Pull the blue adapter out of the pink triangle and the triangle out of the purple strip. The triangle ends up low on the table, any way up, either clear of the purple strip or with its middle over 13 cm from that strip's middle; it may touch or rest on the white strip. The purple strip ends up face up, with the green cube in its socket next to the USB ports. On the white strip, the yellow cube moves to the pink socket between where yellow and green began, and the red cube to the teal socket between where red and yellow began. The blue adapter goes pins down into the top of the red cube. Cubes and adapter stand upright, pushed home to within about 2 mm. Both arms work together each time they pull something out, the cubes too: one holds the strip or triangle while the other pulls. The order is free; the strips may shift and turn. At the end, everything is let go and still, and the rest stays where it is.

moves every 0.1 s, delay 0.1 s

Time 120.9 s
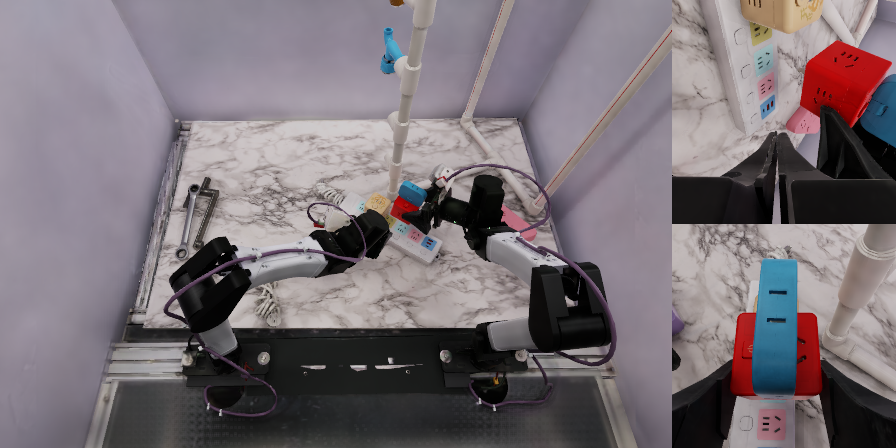C561 R545707382418522552553497585060 L531710364538562569533422553000

R500529497495501500490 L498489496500498497500
R500529497495501500490 L499488496501498497500
R501527496495502500490 L499488496501499497500
R501525496495502500490 L500488497501499497500
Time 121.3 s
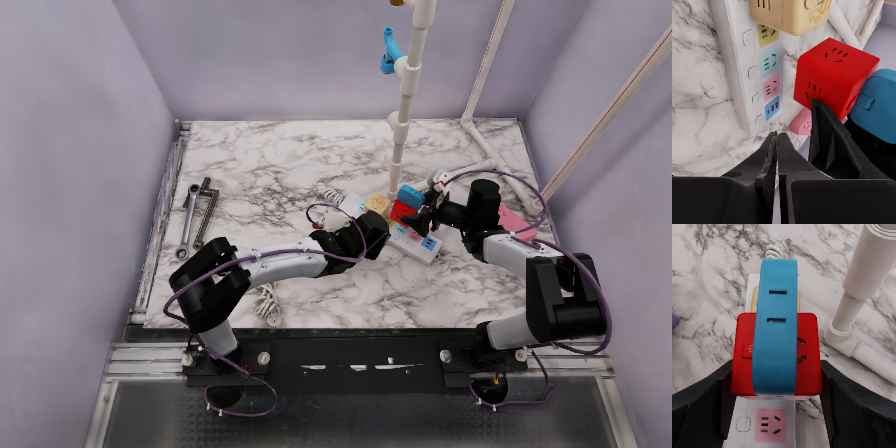C561 R545712382418522552553498585060 L531709363537562569532422553000

R501521496495502500490 L499492499
R501518497495502500490
R501517496495502500490 L499504500
R501518495494502499490 L499504500
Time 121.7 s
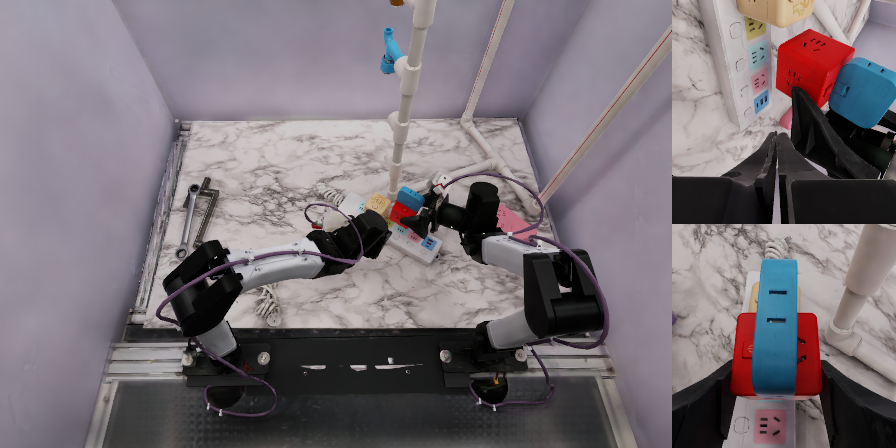C561 R544712382418521553553497585060 L531706363538560570529420553000

R501519495494502499490 L499504500
R501519495494501499490 L500504500
R501517496494501499490 L500504500
R501511498496502499490 L500503500
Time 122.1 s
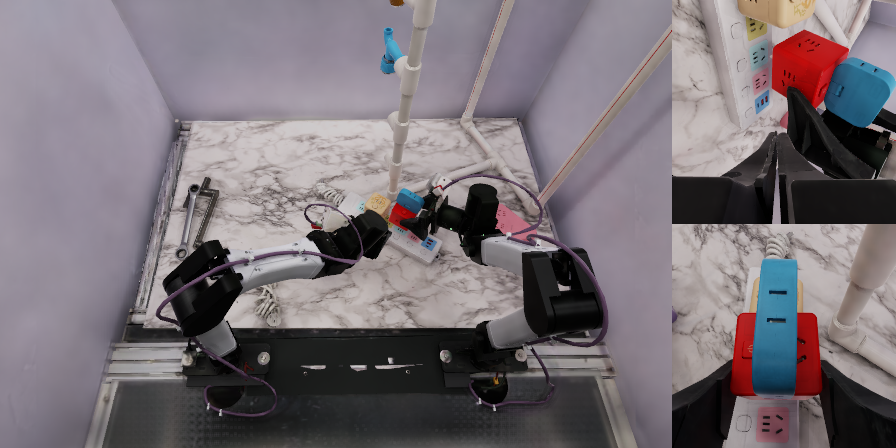C561 R545716381418523552553500585060 L531707363538561570529420553000

R501504500 L500503500
L500503500
L500503500
L500503500
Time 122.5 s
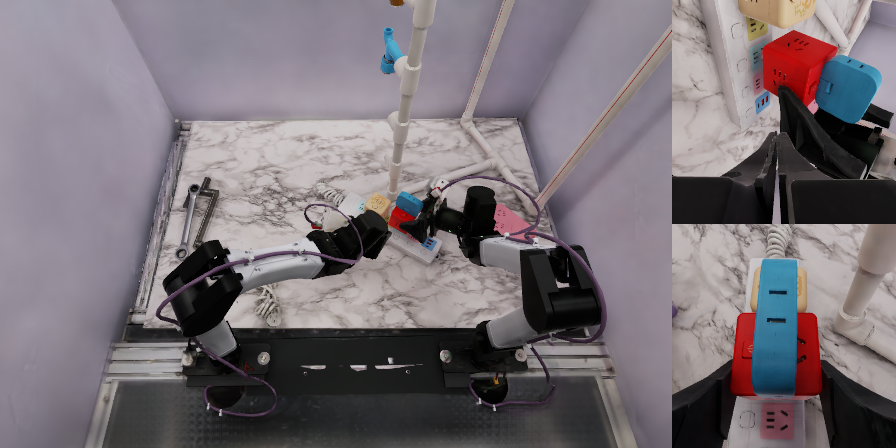C561 R545717380418525552554501584060 L531707363538561570529420553000

L500502500
hold
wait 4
R500501499498500498490
R500503498497500497490
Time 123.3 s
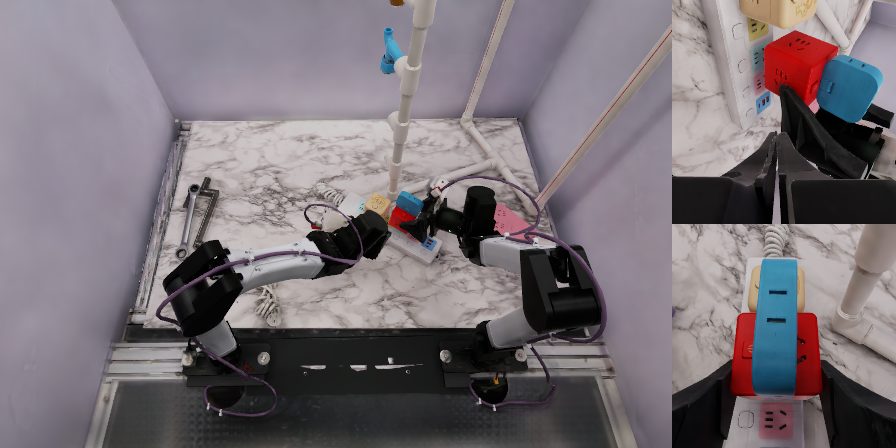C561 R545717381419525553555501584060 L531707363538561570530421553000

R500502499497500497490
R500498501
R500494504503500498490
R500492504503499498490
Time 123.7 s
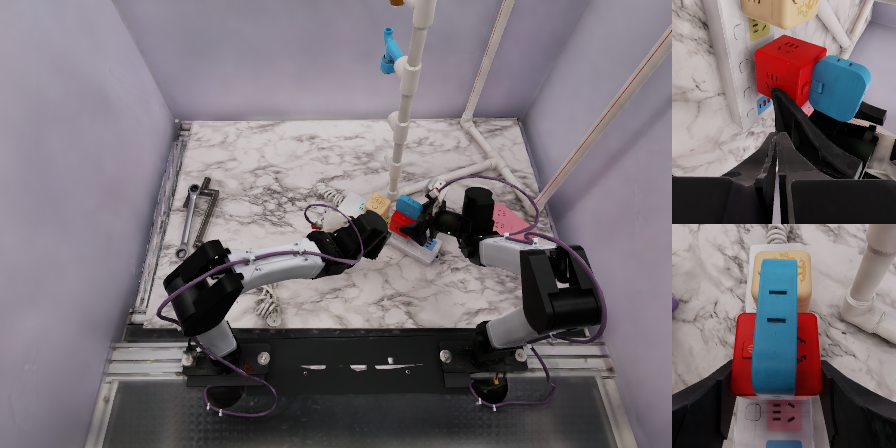C561 R545720379420529552555505583060 L531707363538561570530421553000

R500492505503499498490
R500492505503499499490
R500493505504500499490
R500493504504500500490
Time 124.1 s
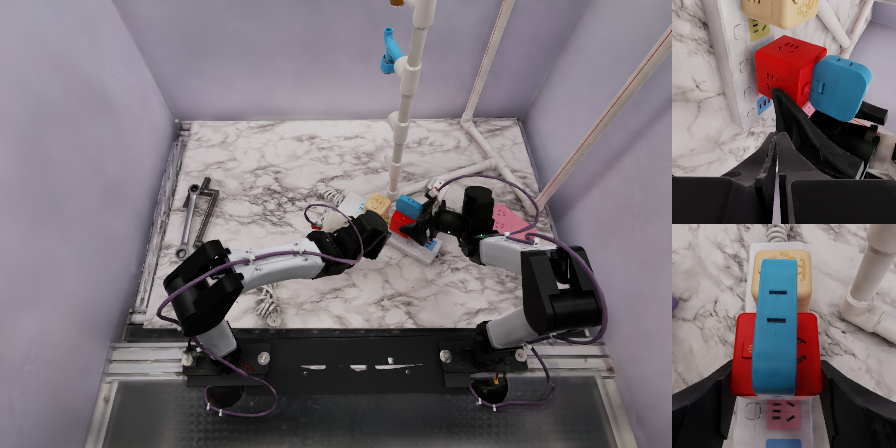C561 R545720379420530551555504583060 L531707363538561570530421553000

R500494503503500500490
R499495503
R499496502
R499498501
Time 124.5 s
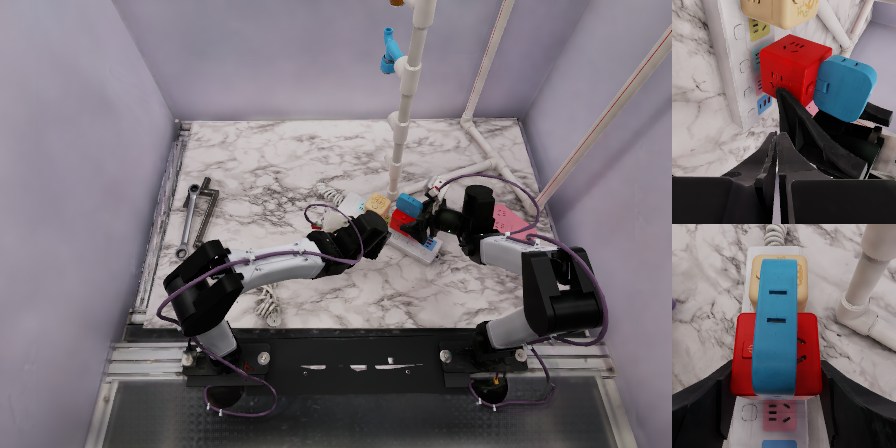C561 R545718380420529552555502583060 L531707363538561570530421553000

hold
hold
R500499501
R500500502
hold
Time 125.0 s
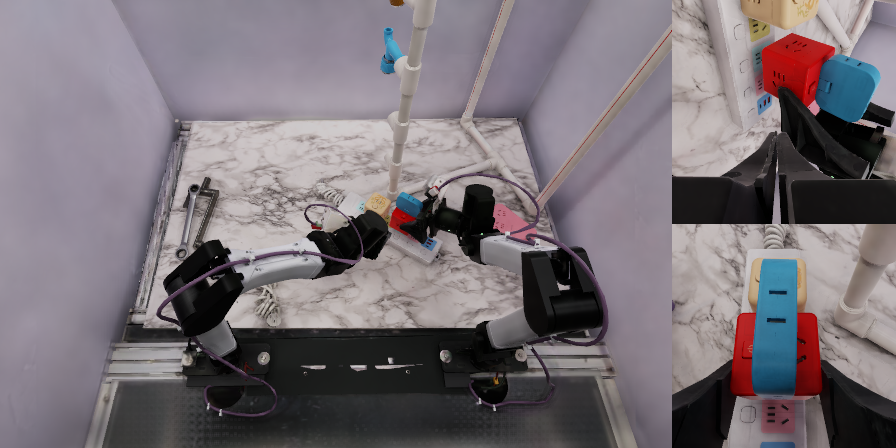C561 R545718380420529552555502583060 L531707363538561570530421553000

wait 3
R500502500
R500502500
R500502500
R500502500
R500502500
R500502500
R500503500
R500502500
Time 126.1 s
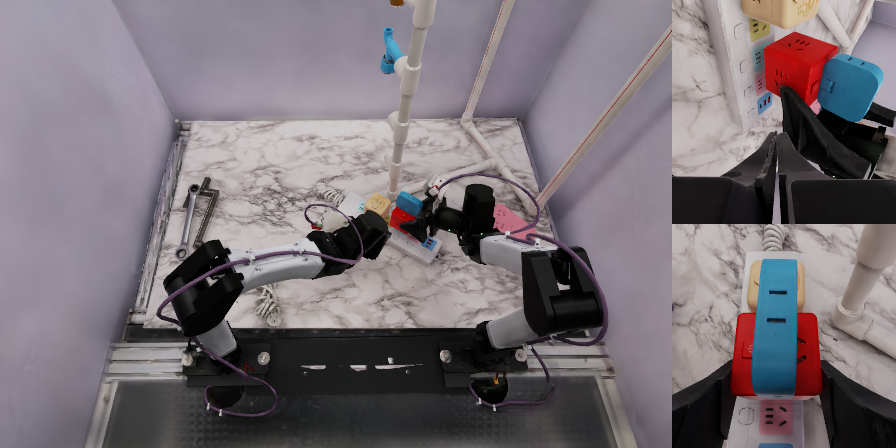C561 R545718381420528552555501583060 L531707363538561570530421553000

hold
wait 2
R500507499498500500490
R500514498495500499490
R500515498495500499490
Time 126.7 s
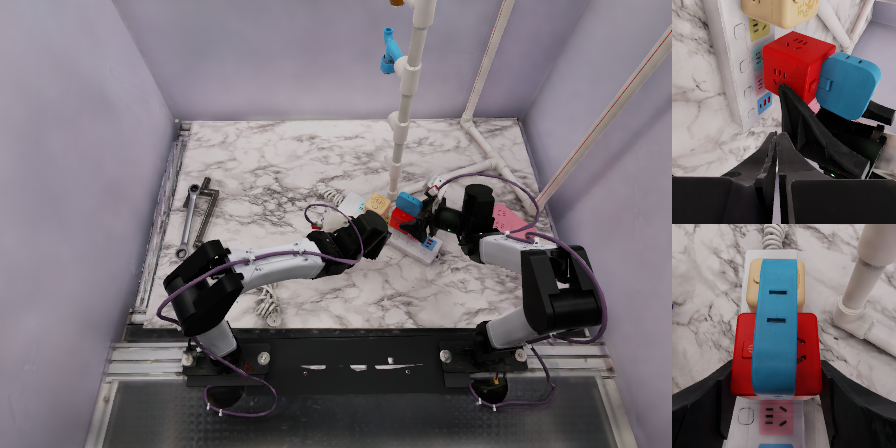C561 R545719381420529552555502583060 L531707363538561570530421553000

R500513498495500499490
R501509497500500500490
R501508497504500501490
R502511495502500500490
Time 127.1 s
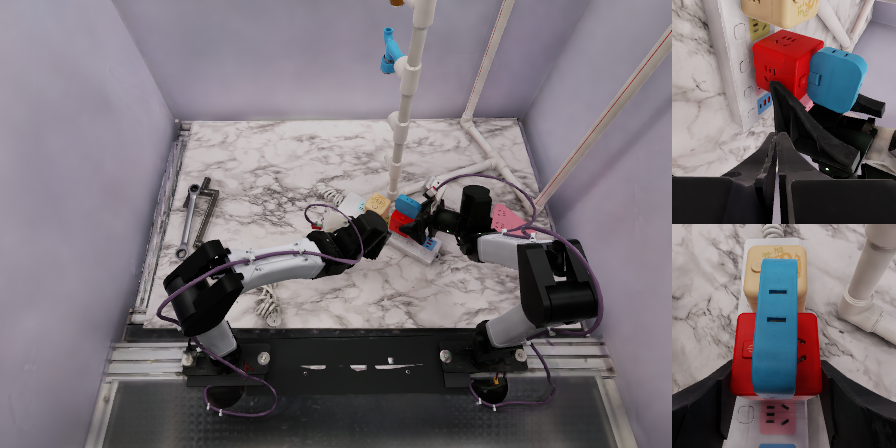C561 R545722381420530551555504583060 L531707363538561570530421553000

R503515491499501499490
R503512492
R503511491
R503511492
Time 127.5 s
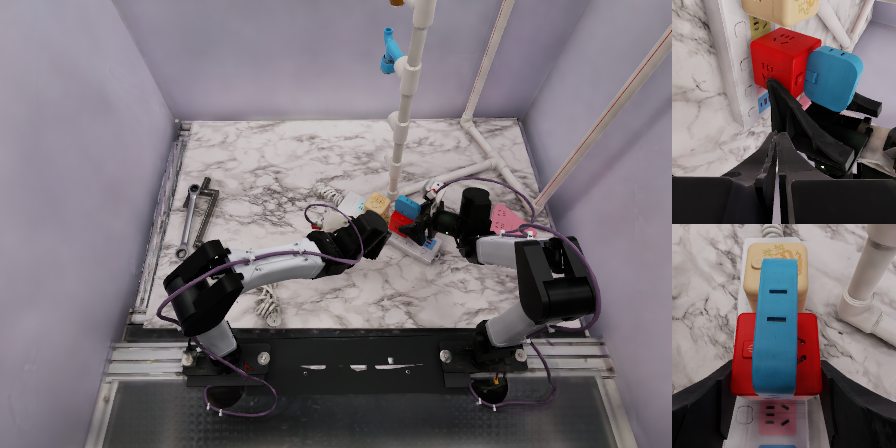C561 R545723381420529552555503584060 L531707363538561570530421553000

R503511492
R503511492
R503511492497501499490
R503510493
R503509494497501499490
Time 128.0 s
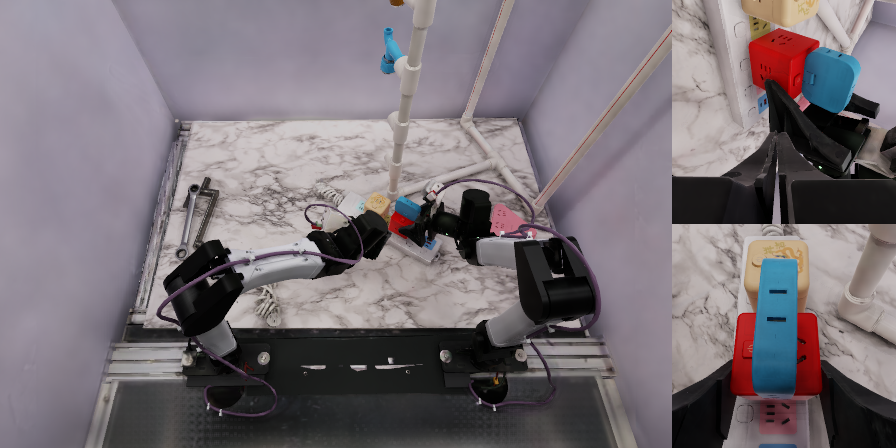C561 R545723380420529552555502583060 L531707363538561570530421553000

R503508494496501499490
R502508494496500499490
R502508494496500499490
R501508494496500499490
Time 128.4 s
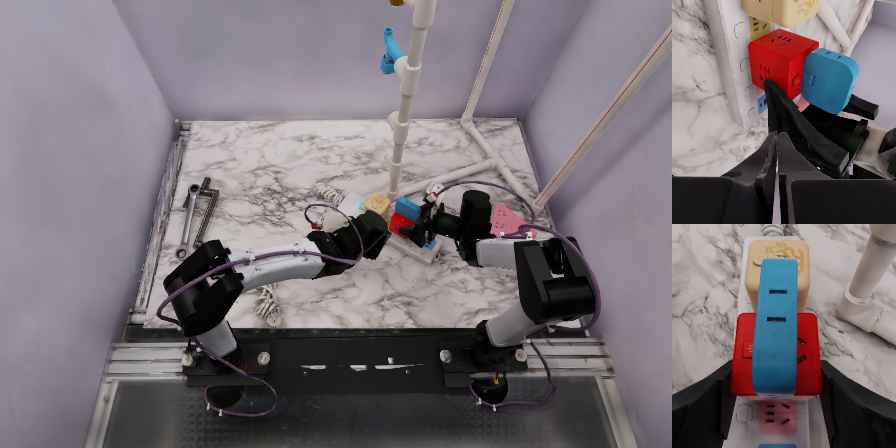C561 R545724380420529552555501584060 L531707363538561570530421553000

R501508494495500500490
R501508494495500500490
R501507495495500500490
R500507494496500500490
R500507495496500500490
R500506495496500500490
R500506496496500500490
R500506496496500500490
R502518491492501499490
R504530485487502497490
R506539479483503496490
R508548473478504495490
R509550471476504494490
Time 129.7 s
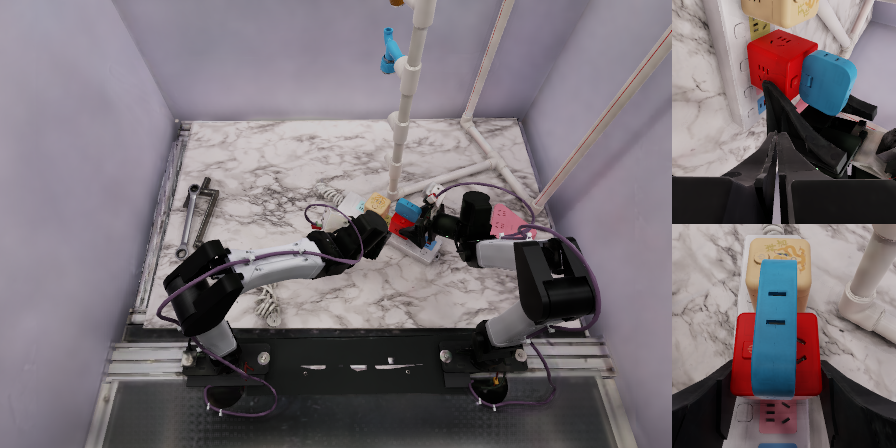C561 R545724380420529552555500584060 L531707363538561570530421553000

R510552470475504494490
R510552470475504494490
R510551470475504494490
R505535480483503497490
R502520491491501499490
R499509497496500500490
R498498503501499502490
R498501502
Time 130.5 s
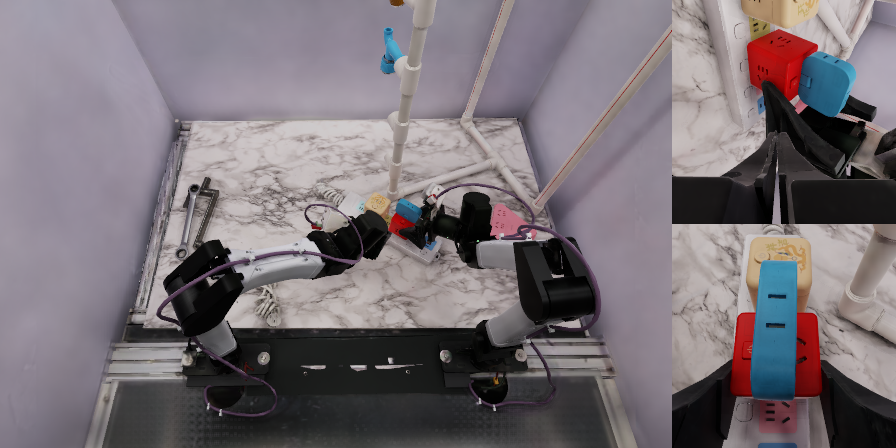C561 R545724379420528553555499584060 L531707363538561570530421553000

R498501502
R498502501
R498502501
R498502501
R498502501
R498502501
R499502502
R499502502
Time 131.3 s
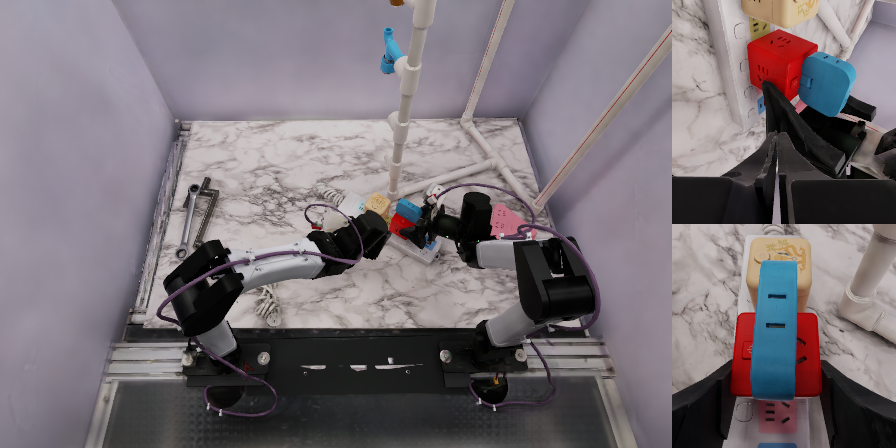C561 R545724379419528552554500584060 L531707363538561570530421553000

R500504500497501500490
R501506497494501499490
R501506498494501499490
R502505498495501499490
R502506498495501499490
R501506498496501499490
R501506498496501499490
